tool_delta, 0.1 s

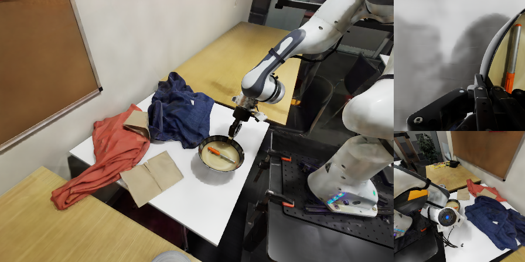R 205 632 610, -27 87 -42, -48 -50 -72, 4. Camera 719, 6 69 73, 100 -8 0

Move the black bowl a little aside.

R503462478498501497496
